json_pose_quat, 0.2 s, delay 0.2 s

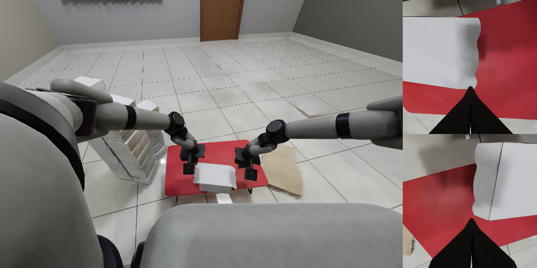R 412 -121 95, 3 19 -98, 11 97 20, 0. L 429 77 101, -1 -17 -99, 10 98 -17, 0. Base. Camera 63 60 660, 70 -1 -71, -1 -100 0
{"right": {"position": [0.412, -0.121, 0.095], "rotation": [0.010, 0.058, 0.993, 0.098], "gripper": 0.000}, "left": {"position": [0.429, 0.077, 0.101], "rotation": [0.000, 0.051, 0.995, -0.086], "gripper": 0.000}, "base": [0.000, 0.000, 0.000]}

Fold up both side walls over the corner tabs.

{"right": {"position": [0.411, -0.121, 0.093], "rotation": [0.009, 0.058, 0.994, 0.097]}, "left": {"position": [0.434, 0.082, 0.097], "rotation": [-0.002, 0.049, 0.995, -0.092]}, "base": [0.000, 0.000, 0.001]}
